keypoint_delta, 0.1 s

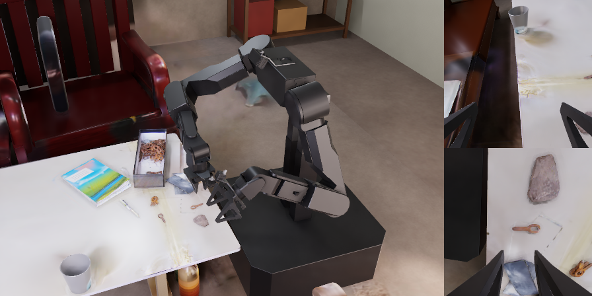R -81 1128 1380, 1 100 0, -87 1 -50, 35. L -25 1031 1148, -78 53 -33, -30 15 94, 99. Base. Camera 1214, 0 56 83, 100 0 0

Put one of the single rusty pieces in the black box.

R500500500504500502497500497 L500500500500500500500500500 B510503500
